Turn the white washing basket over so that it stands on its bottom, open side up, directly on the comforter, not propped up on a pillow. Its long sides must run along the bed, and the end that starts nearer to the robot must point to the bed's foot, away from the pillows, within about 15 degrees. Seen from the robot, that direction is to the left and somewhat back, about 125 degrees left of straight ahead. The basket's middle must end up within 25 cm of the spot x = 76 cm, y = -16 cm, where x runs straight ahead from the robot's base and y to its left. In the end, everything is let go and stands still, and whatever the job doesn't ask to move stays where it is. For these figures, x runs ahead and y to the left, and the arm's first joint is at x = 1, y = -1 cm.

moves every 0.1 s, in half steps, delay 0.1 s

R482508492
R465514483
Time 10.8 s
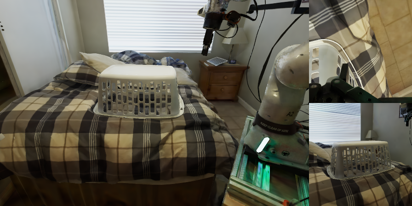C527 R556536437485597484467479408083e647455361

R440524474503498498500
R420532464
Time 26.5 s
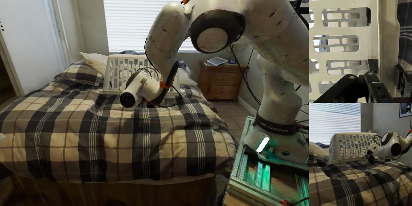C527 R478601482508531595498595470022e537495369

R466418460477498504490
R462380448463496504490
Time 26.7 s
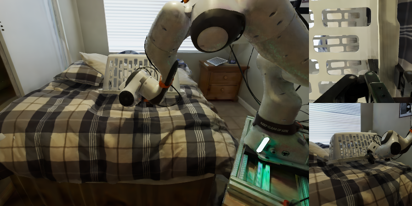C527 R477598481509533594498594467022e538492370

R462350441455496505490
R475336443450498505490
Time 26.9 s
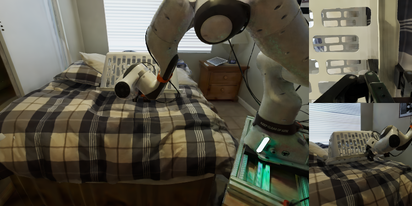C527 R473593479509539592497592461022e541488371

R487334448448500506490
R501344456448502506490
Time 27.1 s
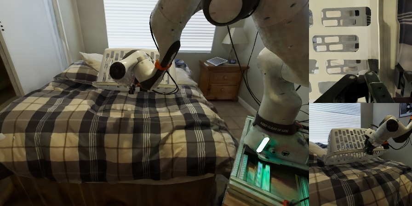C527 R470582477508550586495587450022e547478374

R509356463450506505490
R516370468454512503490
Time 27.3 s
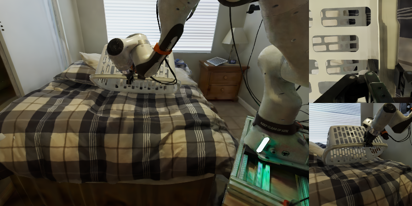C527 R468571476508561579492579439022e554470378

R516380471455514502490
R514392476458516503490
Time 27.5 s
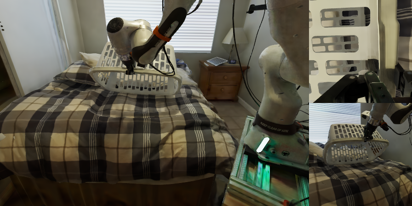C527 R469562475509571570488571430022e560465381

R513402481459518505490
R515410487461520504490
